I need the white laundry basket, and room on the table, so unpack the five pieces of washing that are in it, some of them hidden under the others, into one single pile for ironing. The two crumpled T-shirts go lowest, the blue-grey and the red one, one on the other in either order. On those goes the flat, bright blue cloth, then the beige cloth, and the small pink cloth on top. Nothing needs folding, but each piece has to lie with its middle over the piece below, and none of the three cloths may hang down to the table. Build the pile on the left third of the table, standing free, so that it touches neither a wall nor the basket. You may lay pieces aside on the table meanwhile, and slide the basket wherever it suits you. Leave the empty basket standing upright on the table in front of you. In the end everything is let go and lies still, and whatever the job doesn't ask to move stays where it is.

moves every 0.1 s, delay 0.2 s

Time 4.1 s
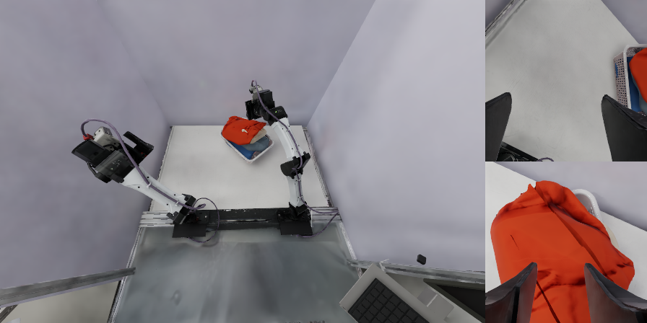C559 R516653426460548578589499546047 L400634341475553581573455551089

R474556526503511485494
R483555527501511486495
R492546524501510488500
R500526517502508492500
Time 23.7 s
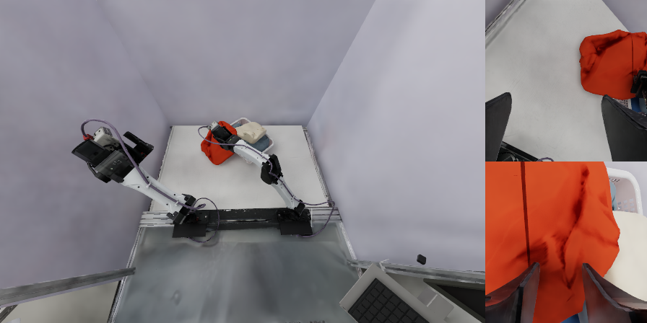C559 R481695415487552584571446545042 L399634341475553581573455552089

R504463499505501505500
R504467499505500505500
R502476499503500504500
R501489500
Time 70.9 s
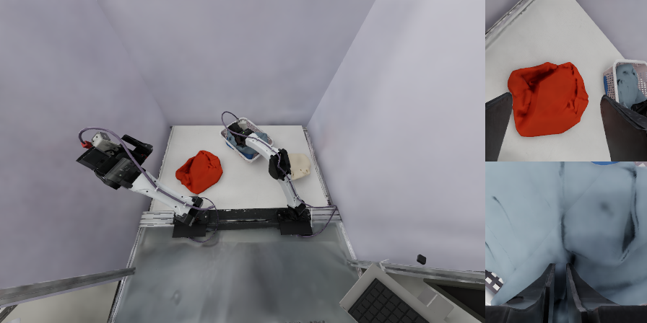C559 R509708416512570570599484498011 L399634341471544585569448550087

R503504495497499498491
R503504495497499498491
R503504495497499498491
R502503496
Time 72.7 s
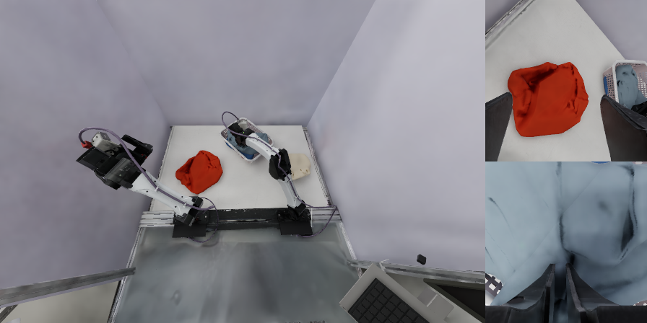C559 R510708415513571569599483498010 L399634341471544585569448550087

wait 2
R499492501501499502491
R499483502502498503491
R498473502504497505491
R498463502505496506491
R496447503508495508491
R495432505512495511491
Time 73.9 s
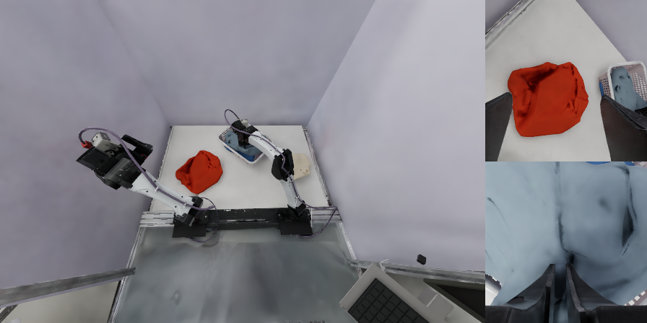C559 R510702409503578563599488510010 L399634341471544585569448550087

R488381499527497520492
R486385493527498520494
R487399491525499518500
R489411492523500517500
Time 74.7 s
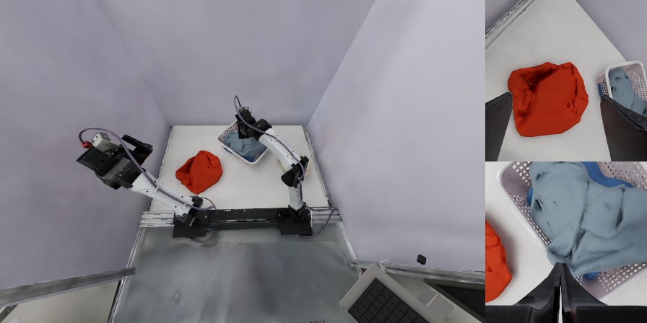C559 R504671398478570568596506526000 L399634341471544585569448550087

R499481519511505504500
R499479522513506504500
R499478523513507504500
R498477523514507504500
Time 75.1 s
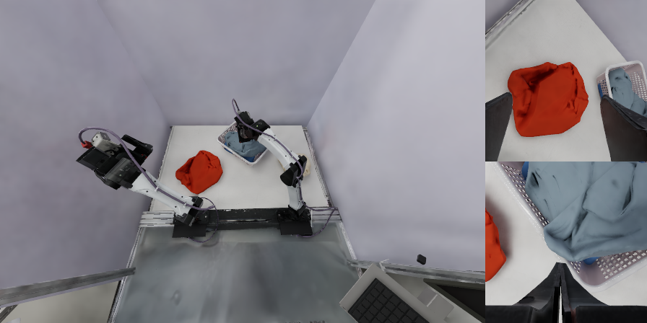C559 R504676394478576561596505528000 L399634341471544585569448550087

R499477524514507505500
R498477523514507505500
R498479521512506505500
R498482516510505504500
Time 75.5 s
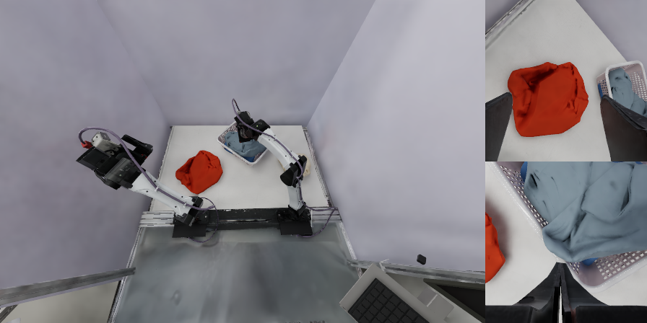C559 R504675395479575563596504528000 L399634341471544585569448550087

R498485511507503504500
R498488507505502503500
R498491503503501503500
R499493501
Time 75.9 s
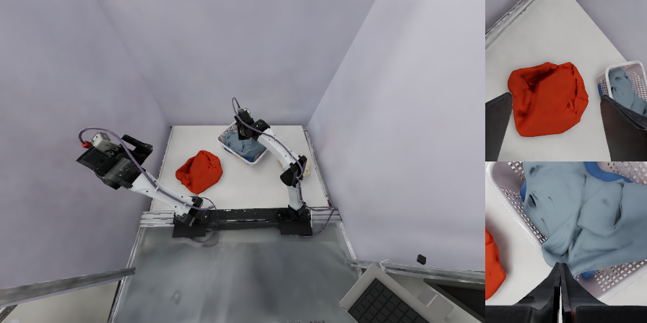C559 R504672399480569569597503524000 L399634341471544585569448550087

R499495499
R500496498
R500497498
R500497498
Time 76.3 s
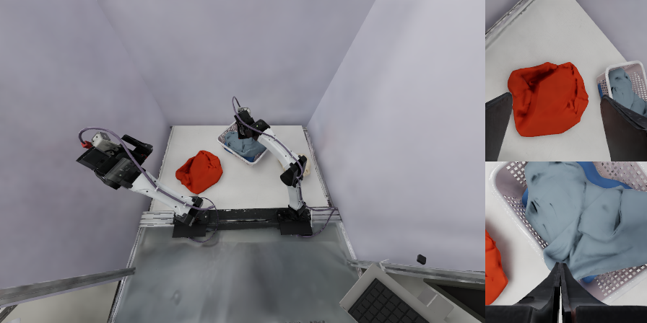C559 R504671400480568571597504524000 L399634341471544585569448550087

R502505500501499498514
R503513503502499495509
R506530508503499489524
R508547513504499483514
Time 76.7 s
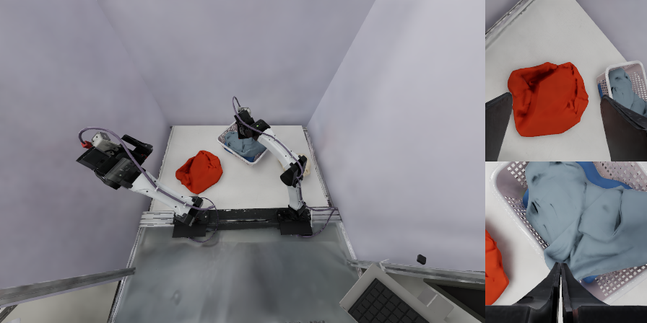C559 R503671401480567571597505523006 L399634341471544585569448550087

R509559516505499478529
R510563518507498476518
R506557516506498482512
R502555513504498487500
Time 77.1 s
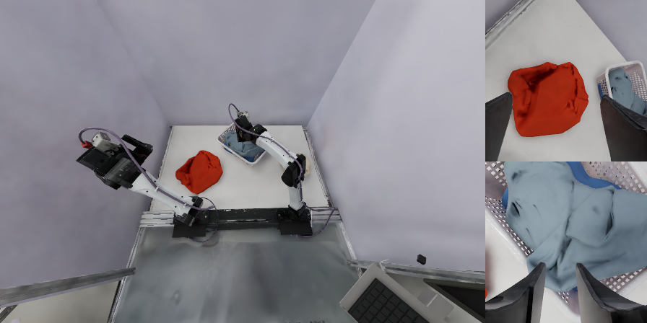C559 R506682404488567574597493522036 L399634341471544585569448550087

R499545509502498492500
R498540506501498494500
R499533504500498494500
R500529501498498494500
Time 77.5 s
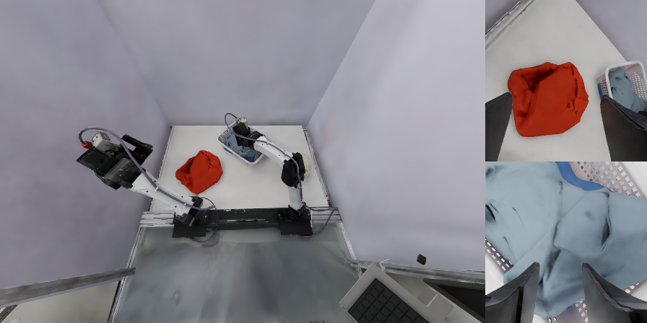C559 R508692407493563577596484522042 L399634341471544585569448550087

R501525500498498493500
R502526499497498493500
R502527498496498492500
R503527497496498492500
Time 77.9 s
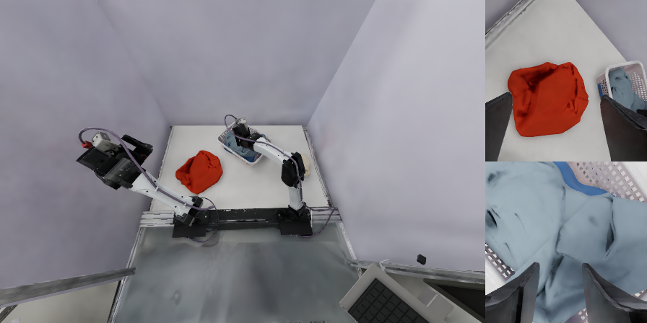C559 R507693408492561579596485521042 L399634341471544585569448550087

R503526497496498493500
R502522497496499494500
R500511498498499497500
R499502499
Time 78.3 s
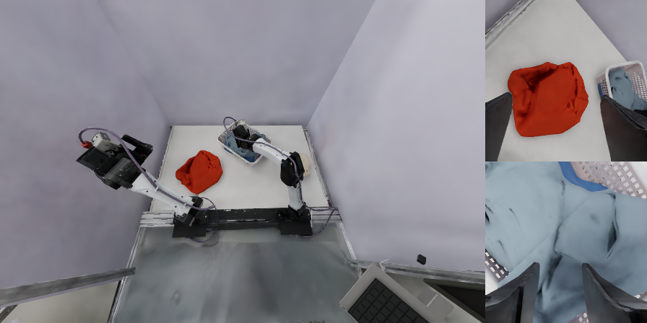C559 R508698408494563577595480523042 L399634341471544585569448550087

R499495499
R499495499
R499495499
R500495499
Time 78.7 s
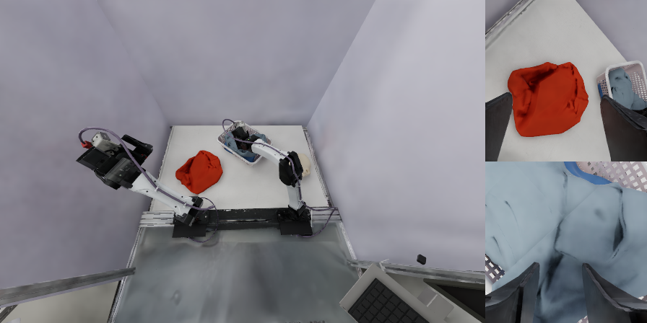C559 R508701408496565576595478524042 L399634341471544585569448550087

R500495500
R500495500
R500495500
R500495500
R500495500
R500502499
R500509499
R500516498
R499518498
R498515499
R496512501
R496508501502500502495
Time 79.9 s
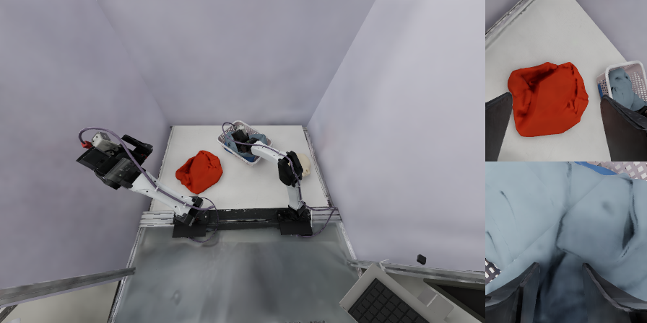C559 R509707406496566575594477524042 L399634341471544585569448550087

R497505501501501502495
R497505500500500501478
R498504500500500501481
R498504500500500501468
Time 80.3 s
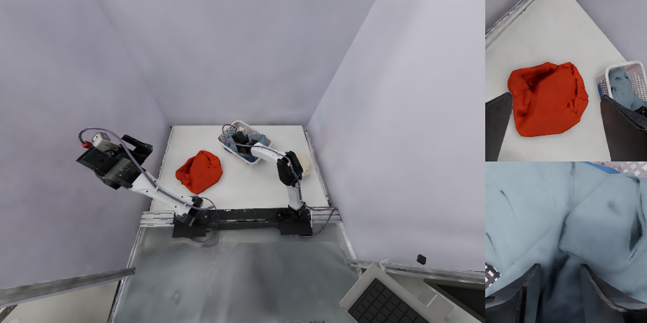C559 R508709407496564576595478524038 L399634341471544585569448550087

R500505500500501501479
R499505500499500501482
R499506498498499501485
R498506498498499501485
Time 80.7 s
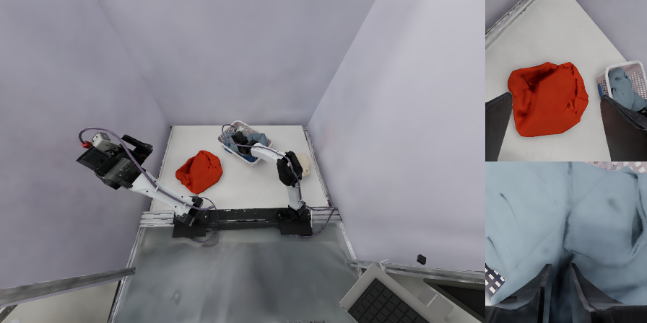C559 R508708407497563578595477523017 L399634341471544585569448550087

R498505498498499501485
R498505498
R498504498
R499504498
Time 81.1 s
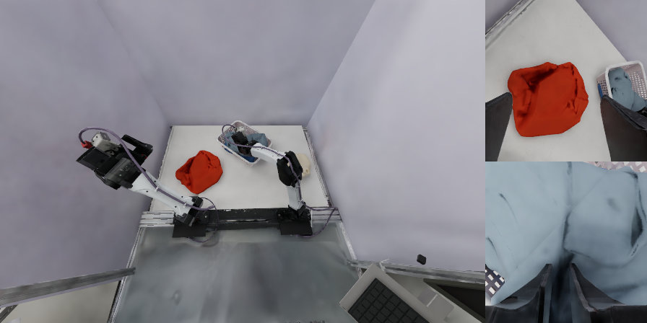C559 R508708407497563578595478522017 L399634341471544585569448550087

R499504499
R499504498
R499503499
R499503498
R499503498
R499503498
R499503498
R499503498
R499503498
R499503499
R499503499
R499502499
R499502499
R499497499499499501490
R499492499498500502490
R500487500498500503490
R500481500498500503490
R499477500498500504490
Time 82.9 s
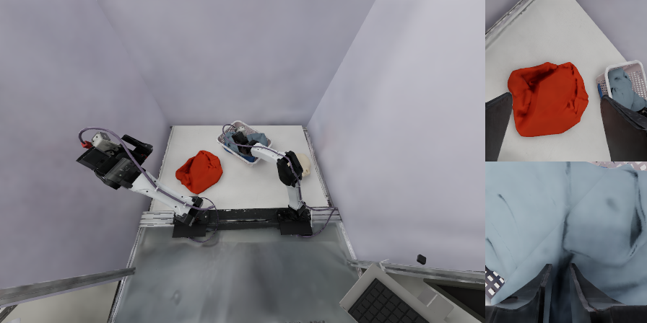C559 R508709407496564577595479523017 L399634341471544585569448550087

R499473501499500504490
R500469502500501505490
R501464504501502505490
R502462506503503505490
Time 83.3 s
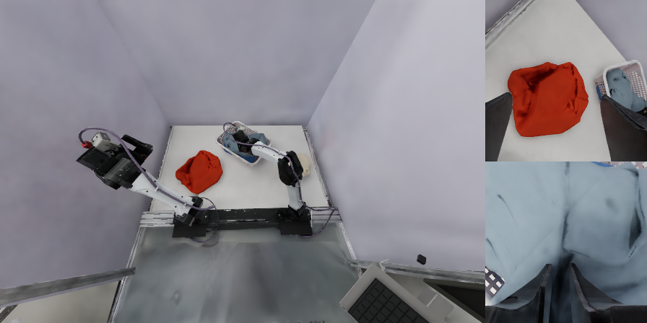C559 R508708406493568573595482526017 L399634341471544585569448550087

R502460508504504505490
R503464509506504504490
R503466510507504504490
R504469510507504503490
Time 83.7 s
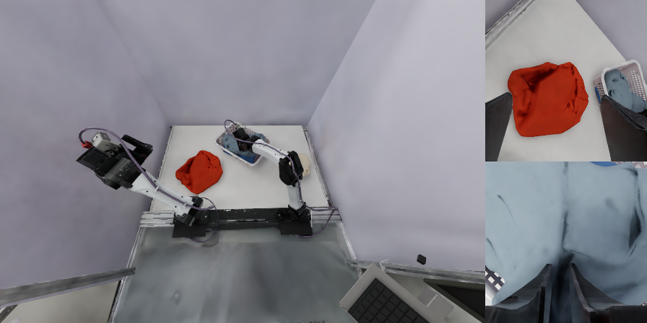C559 R507706405490571570595486528016 L399634341471544585569448550087

R504469511508505503490
R504469511508505503490
R504468511508505503490
R503470511508504503490
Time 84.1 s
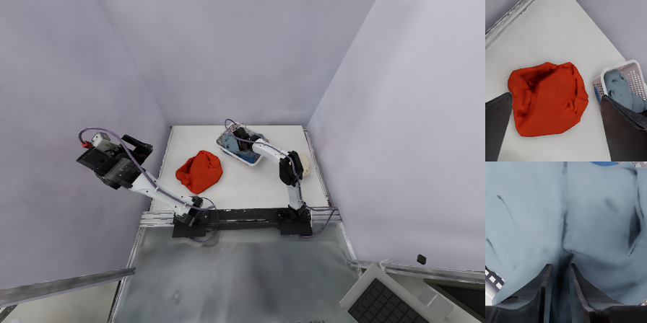C559 R507705405490572569595487528016 L399634341471544585569448550087

R503473510508504502490
R503478509507503502490
R502484507506503501490
R501492505503501501488
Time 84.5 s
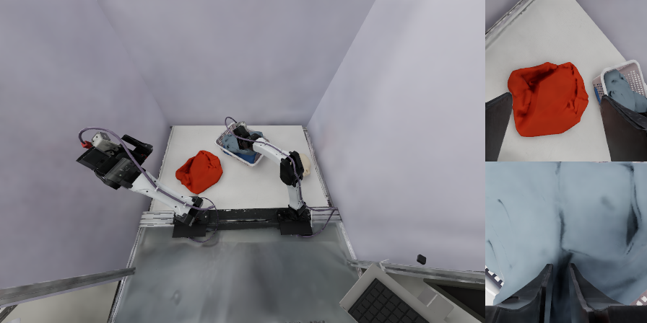C559 R507701406490570571596487526015 L399634341471544585569448550087

R500498504502501500488
R501499504502501500488
R500499503
R500500503
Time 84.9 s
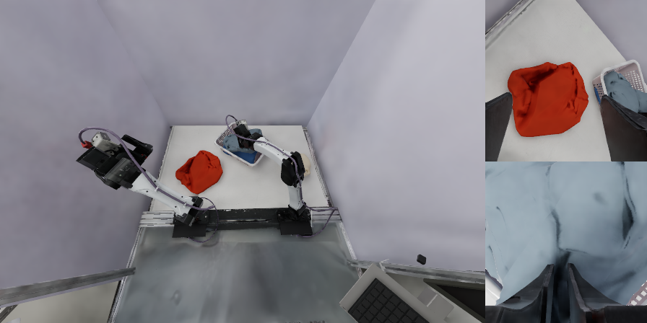C559 R507698406489568573596488525014 L399634341471544585569448550087

hold
R501501501
R501502501
R501502500
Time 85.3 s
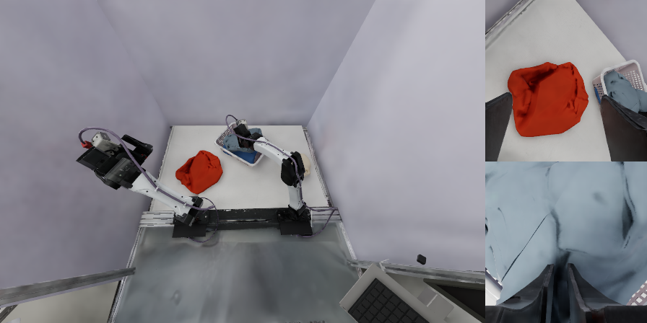C559 R507697407489567574596488525014 L399634341471544585569448550087

R501503499
R501503499
R501503499
R501503499
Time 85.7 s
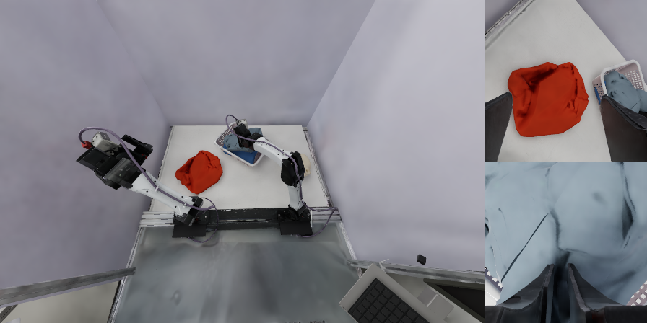C559 R507697407490566574596488524014 L399634341471544585569448550087

R501495499
R501488499498500500490
R501475499
R501465500498501502490
R502463499496501502490
R504469497494501501490
R505477494492501500490
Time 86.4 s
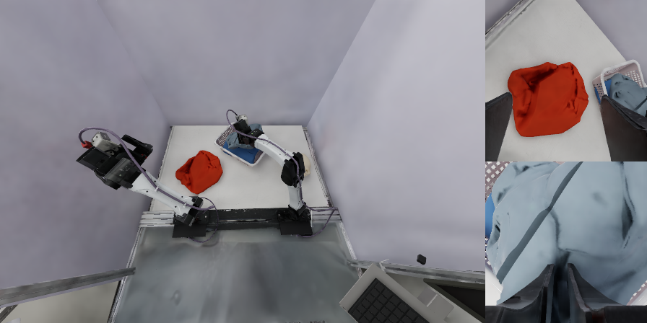C559 R506686408488563576597490524014 L399634341471544585569448550087

R504486492490501499490
R501492487491498499490
R499492485493496501490
R497491482495495502490
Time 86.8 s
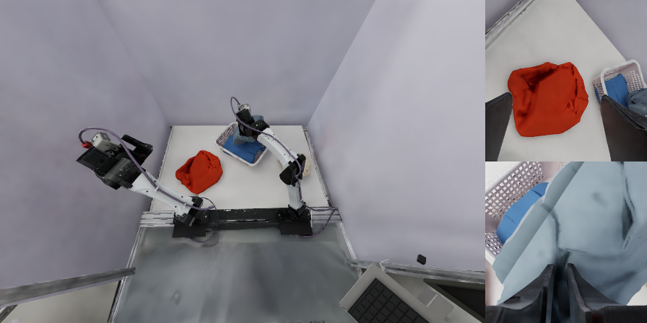C559 R507669409487560579597494521014 L399634341471544585569448550087

R494483480498494504490
R493476482500494506490
R493473483501494507490
R493476485501495507490
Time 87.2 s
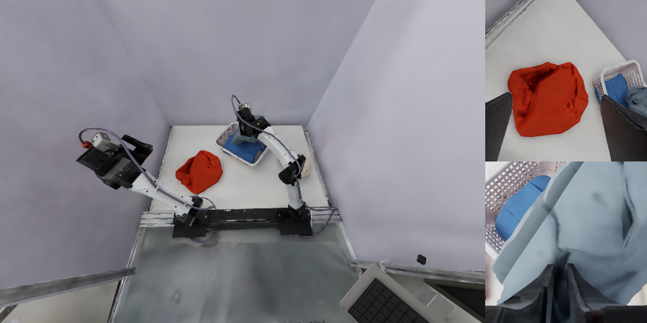C559 R508668407487563576597493522014 L399634341471544585569448550087

R493483488500495506490
R492489490499496504490
R491493491499496504490
R491494492498496504490
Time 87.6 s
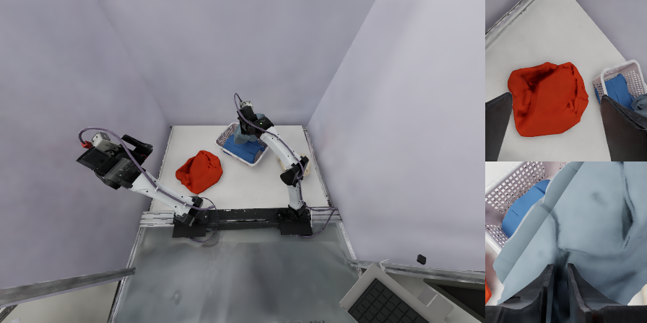C559 R508663405485561578597495523014 L399634341471544585569448550087

R491496492498496503490
R493496493499496503490
R495497496499498502490
R497500497
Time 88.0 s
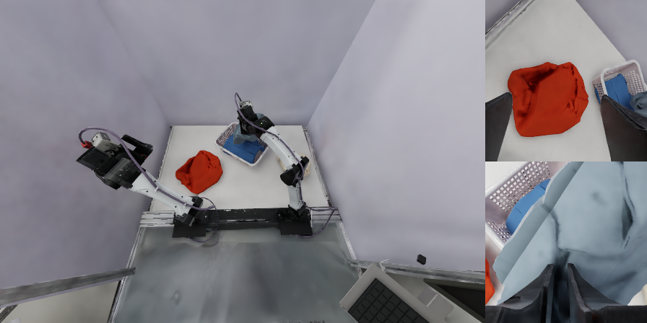C559 R507662403482561577597497525013 L399634341471544585569448550087

R499500499500500501489
R500500500500500501490
R501500501500500500490
hold
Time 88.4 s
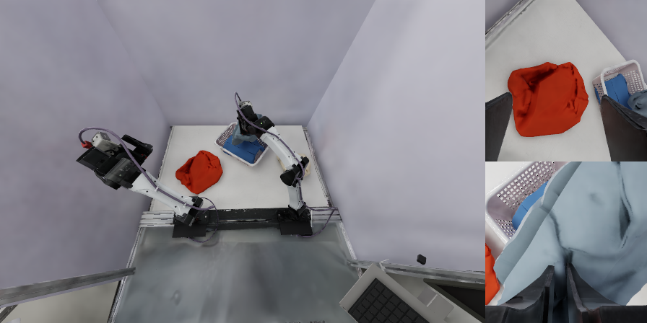C559 R506661402480562576596499527011 L399634341471544585569448550087

hold
hold
hold
hold
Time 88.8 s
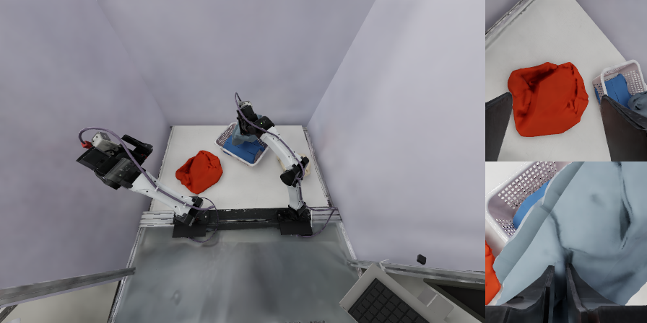C559 R506661402479562576596499527011 L399634341471544585569448550087

R494499496500496500491
R486499492500492500491
R471499483501485500491
R458498476501478500491
R447498469501472500491
R442498468501468500491
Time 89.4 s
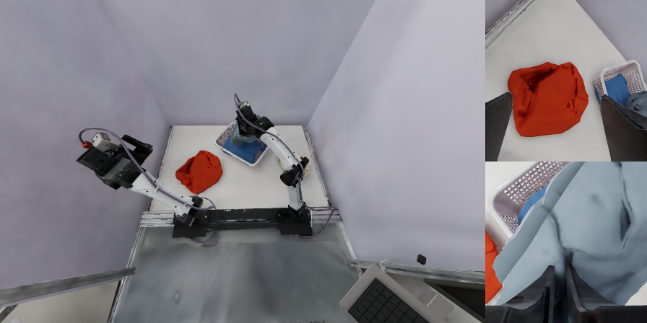C559 R503661400475562574595500532011 L399634341471544585569448550087

R441498469502467501491
R439499471503467501491
R437506472504469501491
R434514472505471501491
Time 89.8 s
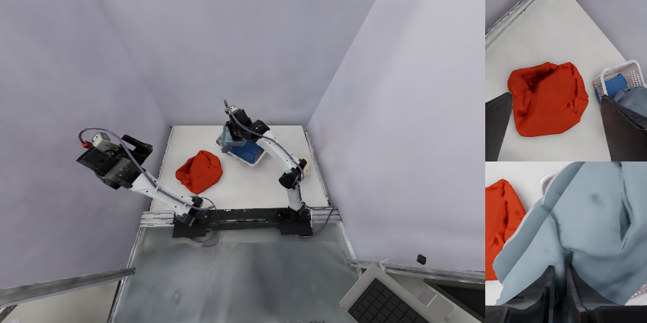C559 R488659389454561564582501557011 L399634341471544585569448550087

R433521472506473501491
R433523473507475502491
R433526474508477503491
R433527476508478503491
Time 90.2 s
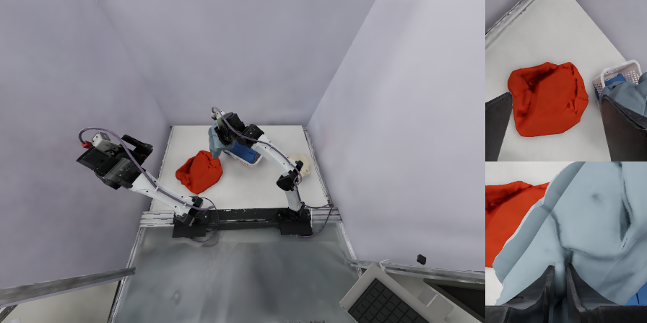C559 R475657379438557554567501575010 L399634341471544585569448550087

R432527476509478504491
R431526475509478505491
R433527474510478505491
R434528472510478505491
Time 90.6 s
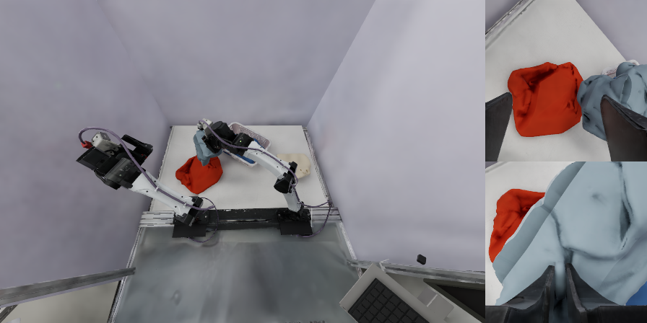C559 R457660368425551543548498588010 L399634341471544585569448550087

R438532473509481504491
R442537474507483503491
R450541477504488501491
R456542480502492499491
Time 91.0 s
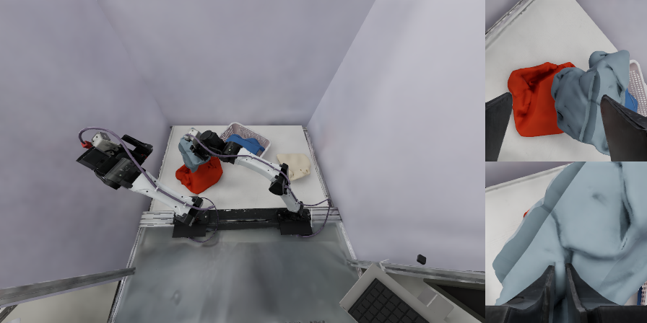C559 R441665358416544532532493594010 L399634341471544585569448550087

R462542482501495499491
R464540483501497499491
R473537489500498499491
R480535496500499498491
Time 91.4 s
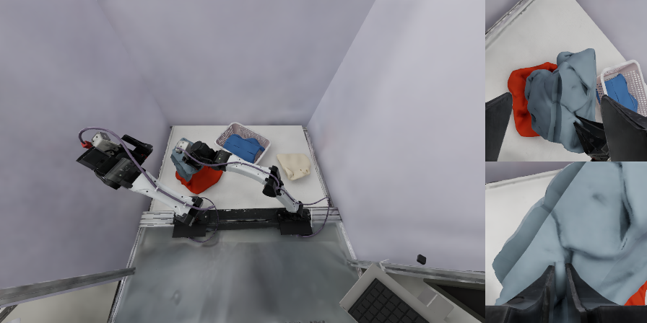C559 R431677350415547525524492597010 L399634341471544585569448550087

R495530510499500497491
R506526521498501495491
R516529527498501492491
R524532534497501489491
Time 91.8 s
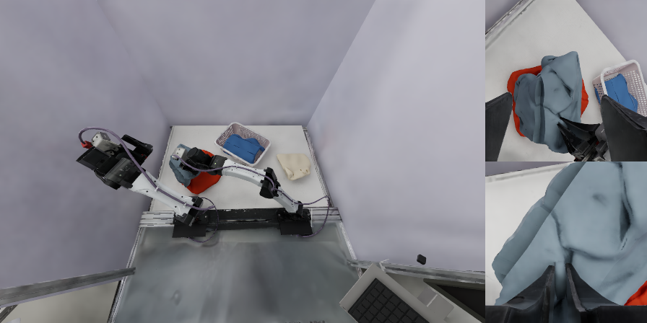C559 R428683347416549522521492597010 L399634341471544585569448550087

R530536535496500487491
R533536531496498485491
R532538525496497485491
R530539520496495485491
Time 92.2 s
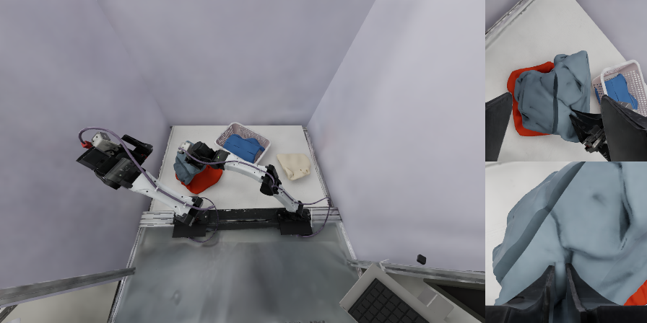C559 R434686358420554525526493596010 L399634341471544585569448550087

R523540512496495488491
R517540508497495491491
R513542504497495493491
R509536502498495497491
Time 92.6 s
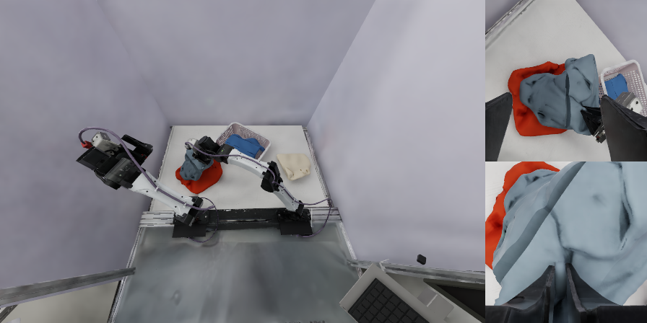C559 R442693365426563524526493596010 L399634341471544585569448550087

R504523501500495500491
R500512501501495503491
R497499501502495504491
R496495501502496504491
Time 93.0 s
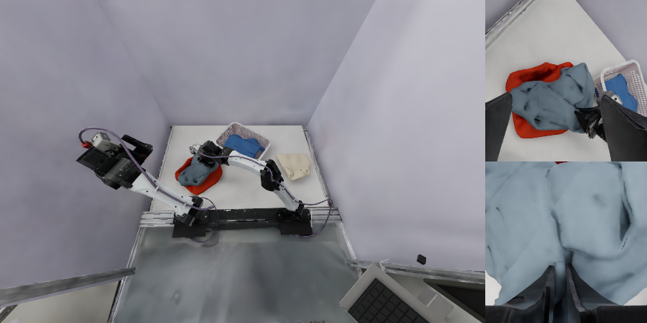C559 R447706367431569522525495597010 L399634341471544585569448550087

R497495501501496503491
R499497501501497502491
R500498500501497502491
R500497500501497502491
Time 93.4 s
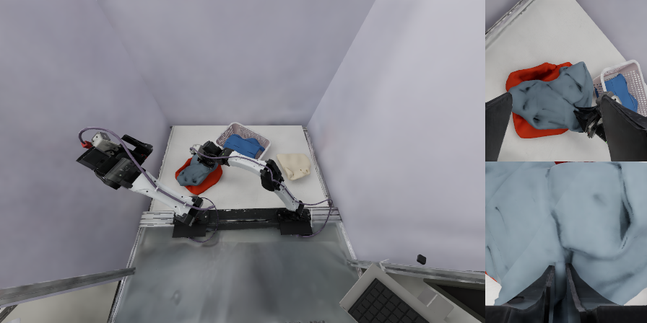C559 R446706367429567521524494597010 L399634341471544585569448550087

R500498500500497501491
R500498500
hold
hold
